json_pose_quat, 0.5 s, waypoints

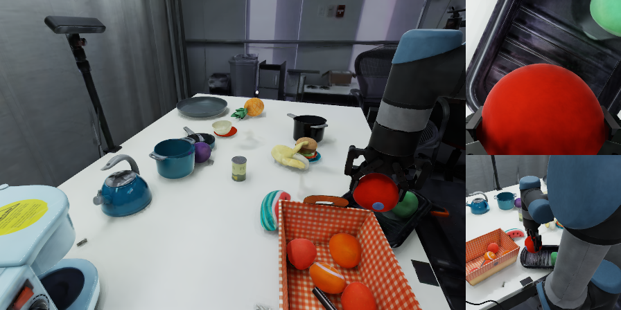R 343 63 99, -1 0 -100, -99 12 1, 69. Camera 503 538 425, 26 -82 -50, -95 -30 0
{"arm": {"position": [0.343, 0.063, 0.099], "rotation": [0.005, 0.665, -0.747, -0.004], "gripper": 0.069}}

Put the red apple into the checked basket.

{"arm": {"position": [0.377, 0.114, 0.181], "rotation": [0.003, 0.675, -0.737, -0.001], "gripper": 0.029}}
